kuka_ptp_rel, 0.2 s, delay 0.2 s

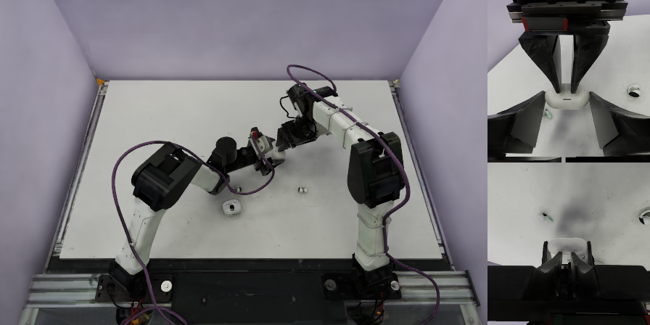R joints 20 119 100 -61 -5 88, 400 -110 98, 15 15 -98, -91 -36 -19, 12. L joints -38 130 62 65 30 12, 396 -95 80, 39 -92 -4, -91 -37 -19, 68. Camera -169 6 949, 52 0 -86, -1 -100 -1

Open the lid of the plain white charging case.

R: PTP_REL {A1 0.03, A2 -0.18, A3 -0.23, A4 0.05, A5 0.01, A6 0.03}
R: GRIP(11.6)
L: PTP_REL {A1 0.08, A2 -0.01, A3 -0.05, A4 0.10, A5 0.10, A6 0.00}
L: GRIP(26.9)
